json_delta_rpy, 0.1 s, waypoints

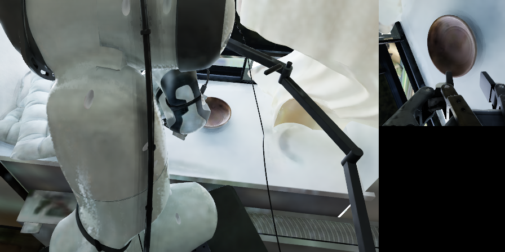R 413 -255 154, 35 -59 -73, -35 64 -69, 40. Camera -186 -10 849, 59 -24 -77, -38 -93 0

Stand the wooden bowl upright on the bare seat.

{"arm": {"position": {"x": -2.4, "y": -0.7, "z": -1.9}, "rotation": {"roll": -0.6, "pitch": 0.5, "yaw": -0.5}, "grip": 0.45}}
